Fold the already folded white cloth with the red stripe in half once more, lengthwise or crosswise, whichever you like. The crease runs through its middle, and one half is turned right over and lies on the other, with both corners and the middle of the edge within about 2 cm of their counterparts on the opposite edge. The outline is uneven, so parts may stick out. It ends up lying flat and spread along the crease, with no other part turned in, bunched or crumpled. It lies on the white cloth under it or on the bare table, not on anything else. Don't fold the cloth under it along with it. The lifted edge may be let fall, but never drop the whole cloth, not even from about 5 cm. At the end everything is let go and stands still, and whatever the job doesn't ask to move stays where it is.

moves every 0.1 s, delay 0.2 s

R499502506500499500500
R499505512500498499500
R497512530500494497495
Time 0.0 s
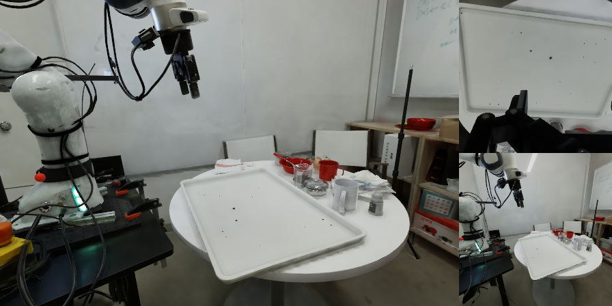C516 R474507419513598517455490589089e347428391

R496519545500492496495
R494527562500489494491
R493532572500487494495
R493535577500486493492
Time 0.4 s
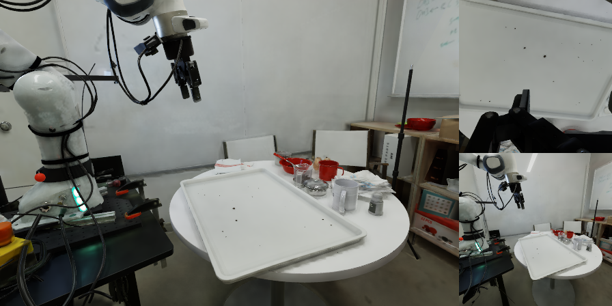C516 R473511427514597518449492585084e348427390

R493537578500486493500
R495539577499486494492
R496540576499487494495
R499542576499487494491
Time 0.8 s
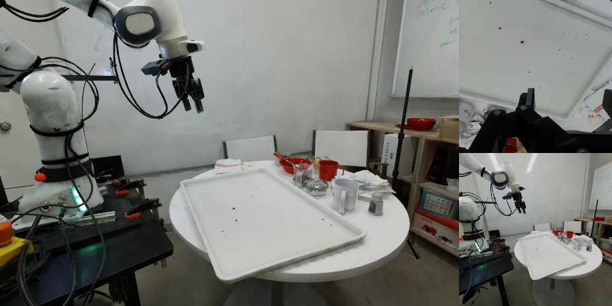C516 R470521451518596520435497576075e355425390

R500543576499487494500
R501545575499486494492
R503546575499486495500
R505546576499486495492
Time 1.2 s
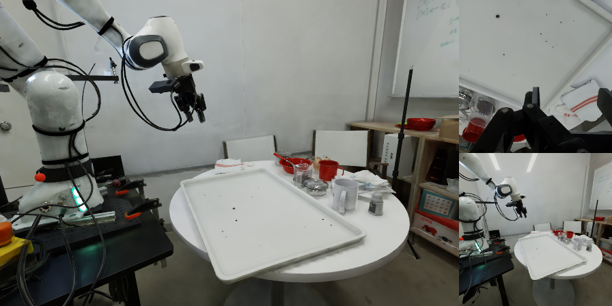C516 R468532473522595522424503565065e369420398

R508546578499486494500
R510548579499485494492
R511550579498485494500
R512552579498485494492
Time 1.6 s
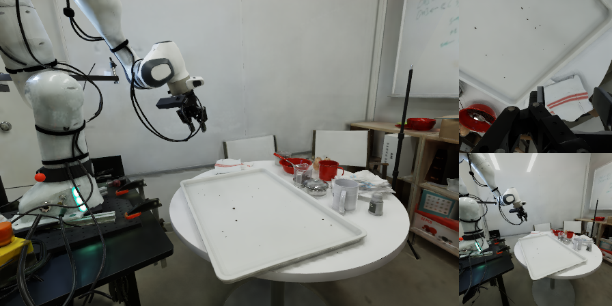C516 R467545495524594525415508552056e385418415

R513553579498484493495
R514554579499485493492
R514555580499485493500
R515555579499485493492
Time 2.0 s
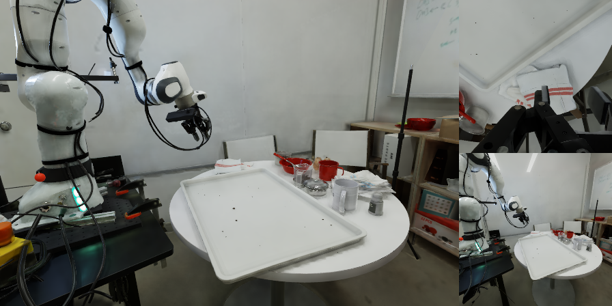C516 R467559517526593528408514538047e399423437

R517555578499485492495
R518553574500485492492
R518551570500486492500
R518544560500487492495
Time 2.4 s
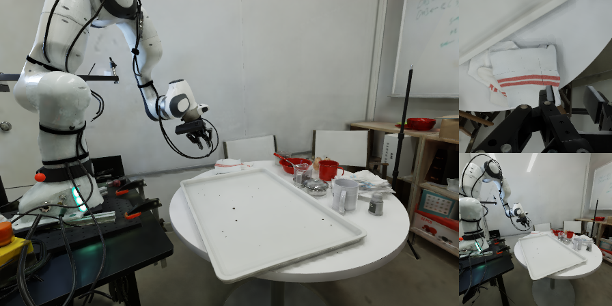C516 R467574538526591531405519523038e408436457

R517537552500489493500
R515526539500491494500
R513516529500493495500
R511507518500495496500
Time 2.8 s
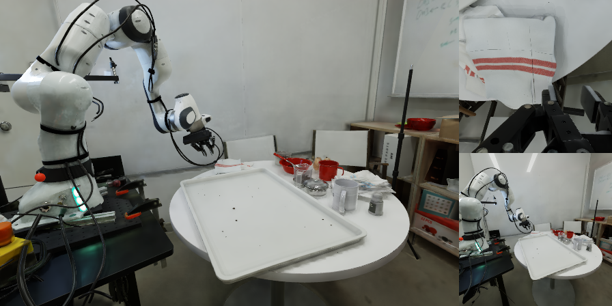C516 R469586553526590534404523513033e412449470

R509502511500496497500
R508499506500497497500
R507498503500498498500
R506498502
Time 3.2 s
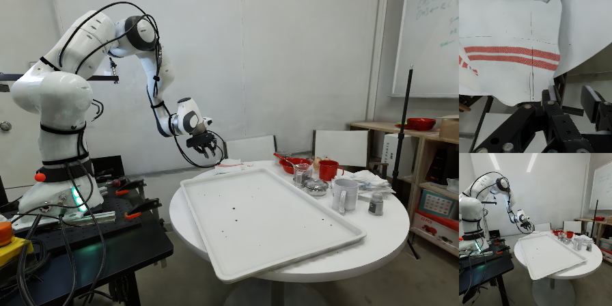C516 R471590559527590535404526509033e413455474

R505499502
R505499502
R503500501
hold
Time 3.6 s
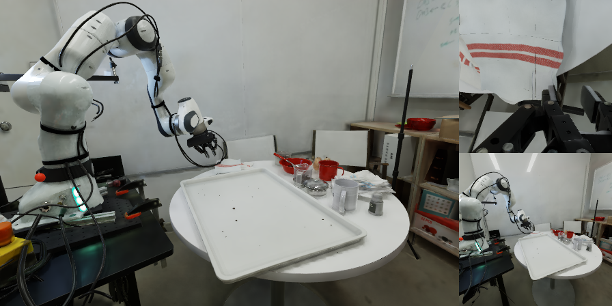C516 R472590560528589535404527508033e413455474

hold
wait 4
R505512499500498503500
R510525497500496506500
R512537501501495509500
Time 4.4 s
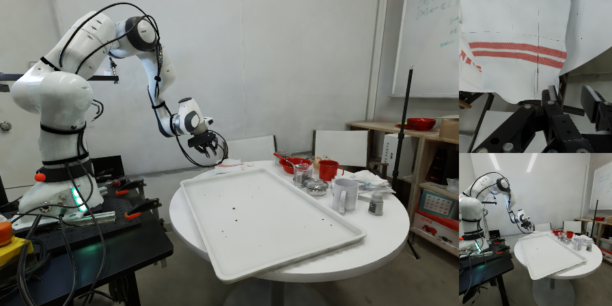C516 R472590560528589535404527507033e415456474

R515544505501495510500
R512537509501497508500
R507529513501498505500
R501517513500499503500
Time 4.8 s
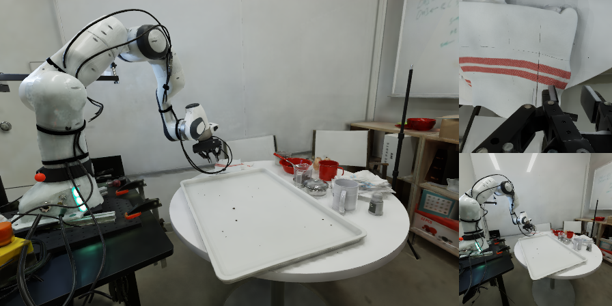C516 R476599558520591537402521503033e425462471

R496507512
R495501509499500502467
R495500505499500502467
R495501503499500502469
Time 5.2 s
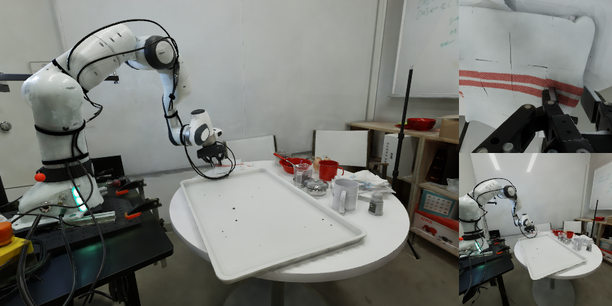C516 R478605561518591538402519502032e430468471

R494502501499500502479
R497502500499500502487
R499501500499501501491
R499501500500501501491
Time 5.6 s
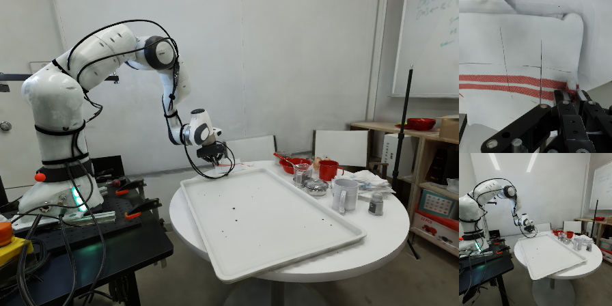C516 R477605562518591538402518501009e430469471

R500500500500501501491
hold
hold
hold
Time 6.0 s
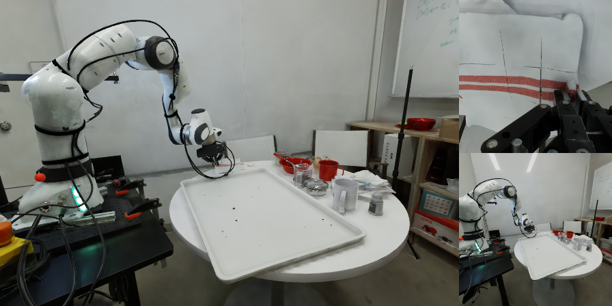C516 R477605562517591537402518501009e430469471

hold
hold
hold
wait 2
R499496500500500501491
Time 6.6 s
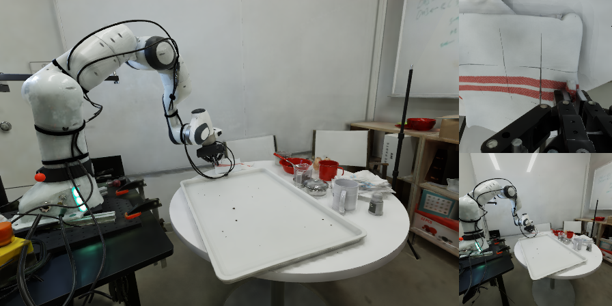C516 R477605562517591537402517502009e430469471

R499492500
R501480500500500505491
R503469499500499507491
R510460498500499509491
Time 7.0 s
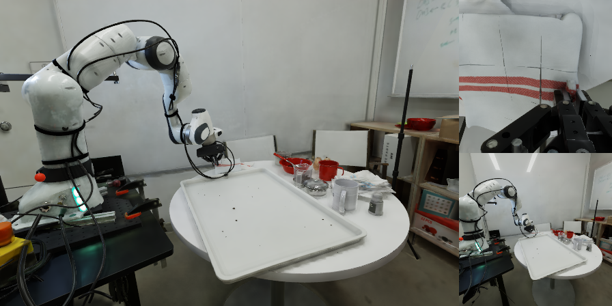C516 R476605562516592537401516503009e431468469

R517455495500498509491
R523459494500498509491
R526464495500498509491
R528473496500498509491
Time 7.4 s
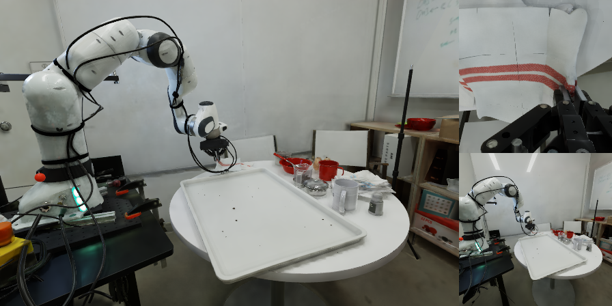C516 R480596563507592538400506504009e437465461

R530480498500497509491
R532490500500497509491
R534498503501498509491
R535509505501498509491
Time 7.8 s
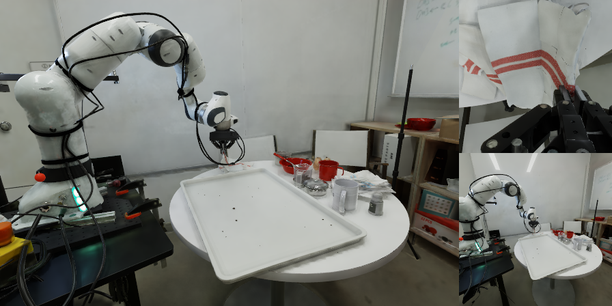C516 R489587560497593537400495504009e443465453

R535517506502498509491
R534524508502499507491
R533529508502499505491
R527529509
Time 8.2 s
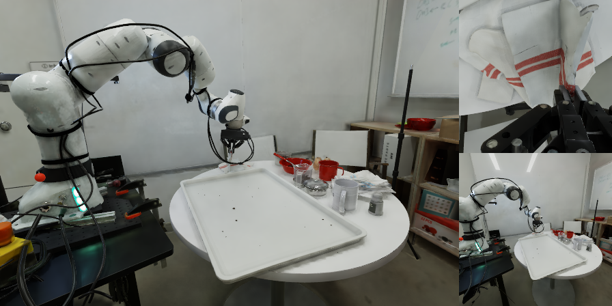C516 R499587559488592536401486503009e448472450

R522528508
R515522508
R509517508
R503513507
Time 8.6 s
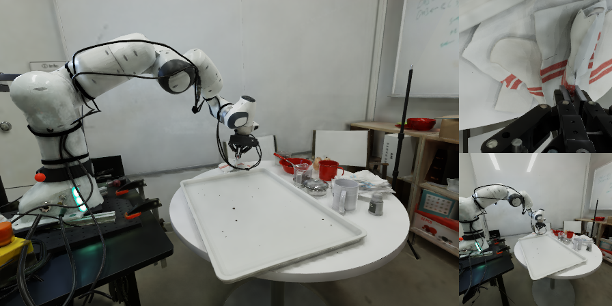C516 R508594559484591538402481504009e451483451

R499510507
R498508506499498498514
R498507505499498498513
R498507504499498498513
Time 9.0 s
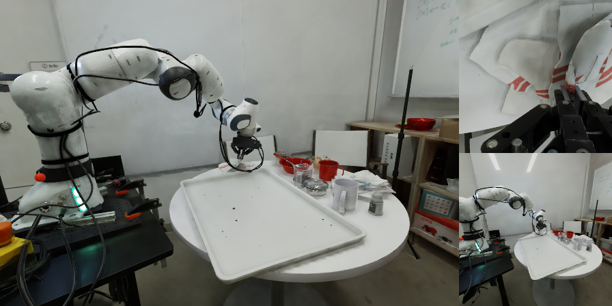C516 R510596560484591539402481504009e451487452

R498507504499498498512
R499506502
R501504500
R504500499
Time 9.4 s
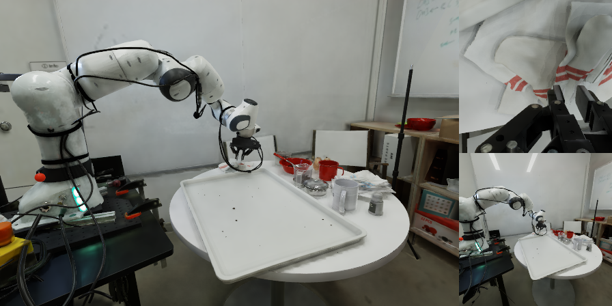C516 R509597561483591538402481503022e451488453

R504498498
R503498498
R502498498
R500499499
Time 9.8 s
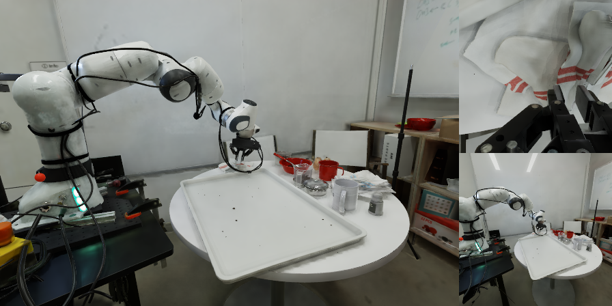C516 R509598561484591538402482502022e450489454

hold
R501496500498500497522
R502493500496500494522
R504493500492500490540
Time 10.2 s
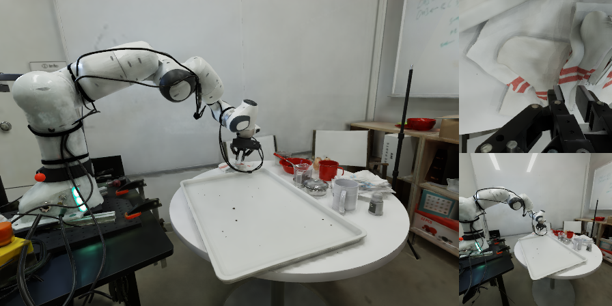C516 R510598561485591538402483502023e450489455

R504493499489500487534
R504498498488500485540
R504504498487501485538
R503512496489501488530
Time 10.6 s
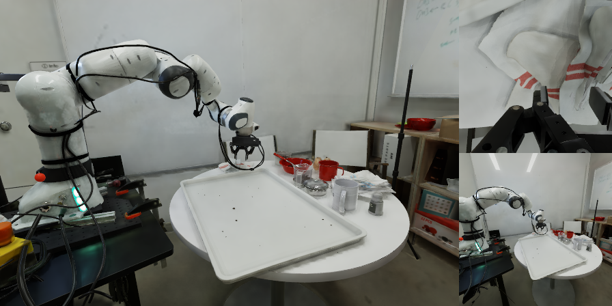C516 R511597562493594532400492501054e448487458

R503519494491502490521
R503520494494502494513
R503519495497502496500
R502516497
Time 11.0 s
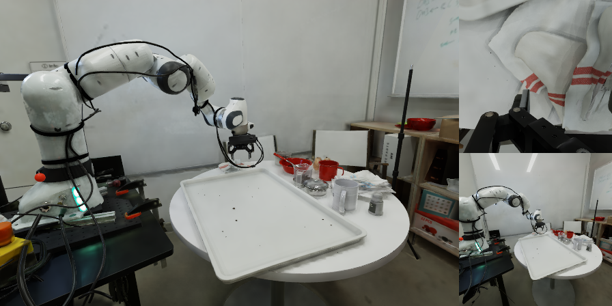C516 R512599562504597523400504500086e443486463

R502514498
R501511499
R501509500
R501509500
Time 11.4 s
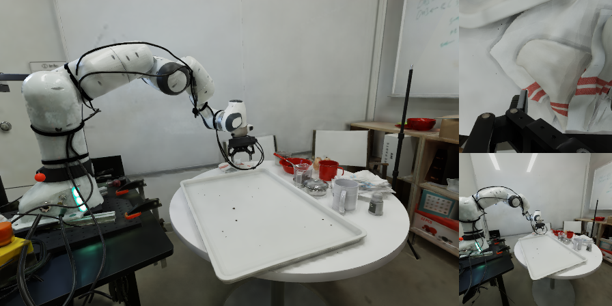C516 R513602561506597521400507500088e443487464

R501508500
R500508500
R500506501
R500505501
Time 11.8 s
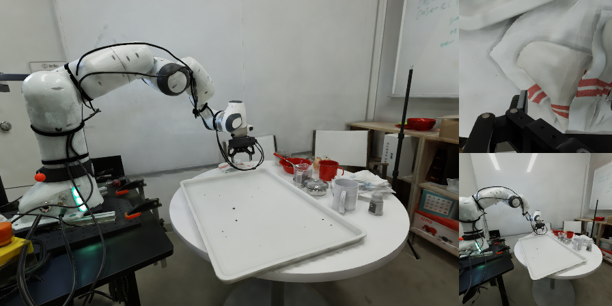C516 R513603561507598521400507501088e443488465

R499504501
R499503500
R499503500
R498502500
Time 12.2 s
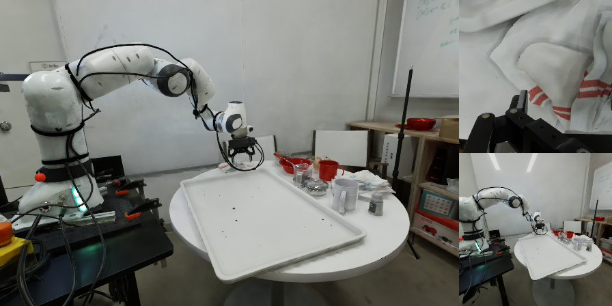C516 R513604561508598520400508502088e443488465

R498502500
R498502500
R498501500
R498501500
R498501500
R498501500
hold
R498501500
hold
R498495500
R498490500
R496474498501500502500
R495458496501500503500
R491444490502500504500
R486434482501499504500
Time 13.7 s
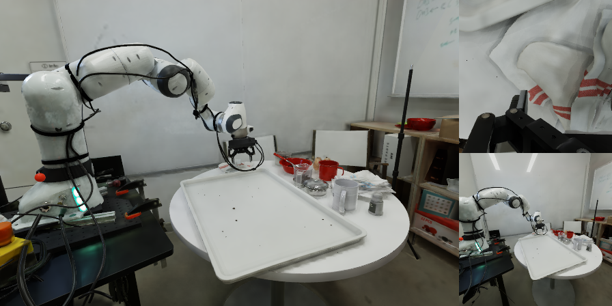C516 R513603562508597522400507502088e443488464

R480434474500499505500
R475438469499498505500
R474451469498498505500
R474462471498498504500
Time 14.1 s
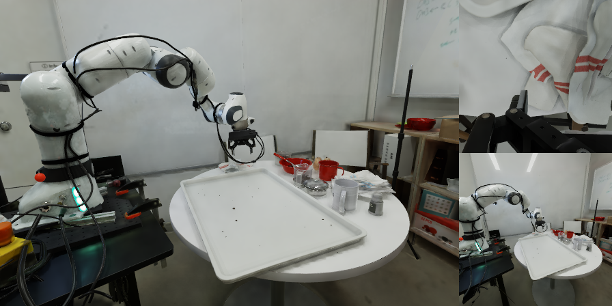C516 R513590562506597525400506504088e444479460

R478473476498498504500
R482480481498498503500
R486484485499498503500
R489485488
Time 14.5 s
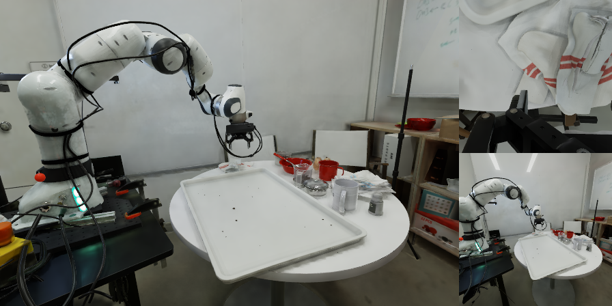C516 R510583557504597525400504503088e443470456

R491484489
R492483490
R493483491
R493486493
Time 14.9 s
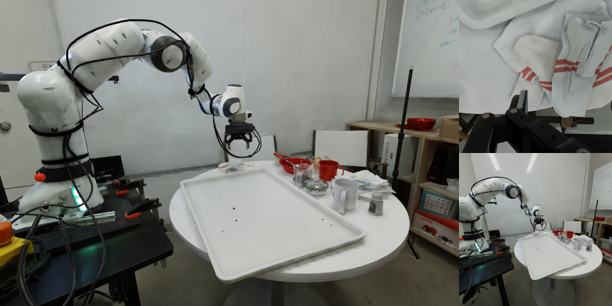C516 R509583556503597525400502503088e443468456

R494490495
R496496497
R498500499
R500502500
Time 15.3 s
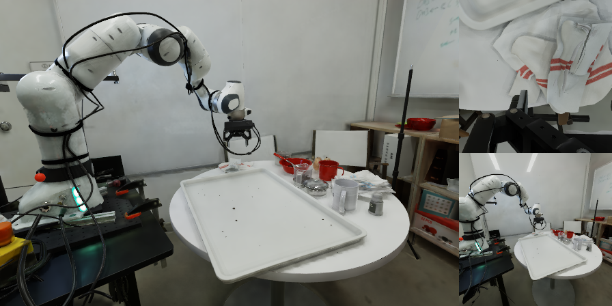C516 R507579554502597525400502502088e442464454

R502503501
R503502502
R503502502
R503502503
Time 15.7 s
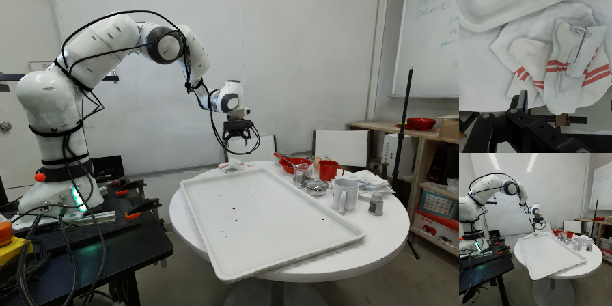C516 R506579554501597524400501502088e441463454

R503502503
R503502503
R503502503
R503502503
R502502503
R502501503
R501501502
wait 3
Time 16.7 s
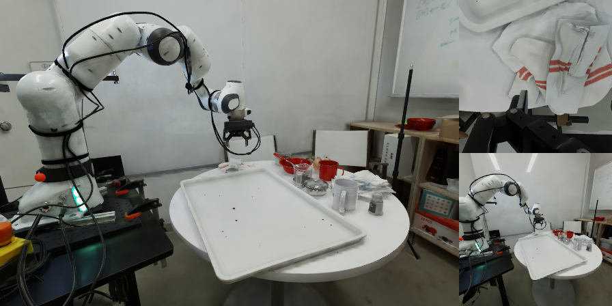C516 R507579554502597524400501502088e442464454

hold
hold
hold
hold
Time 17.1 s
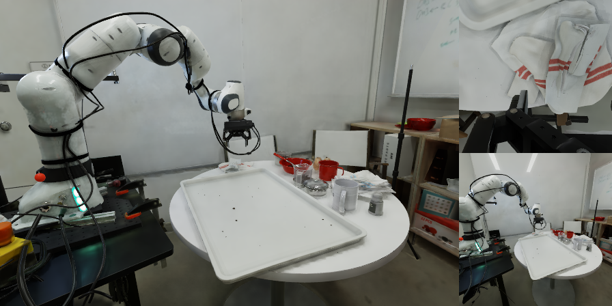C516 R507579554501597524400501502088e442464454

done
